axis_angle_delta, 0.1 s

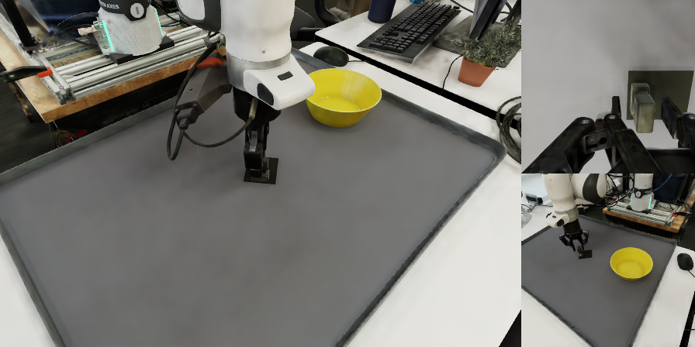R 586 -64 48, -1 0 -100, -67 74 1, 42. Camera 920 -354 475, -52 46 -72, 66 75 1

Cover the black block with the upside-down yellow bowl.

position: -0.2 0.1 0.3; rotation: 0.25 -0.97 0.04 0.4; gripper: 4.2
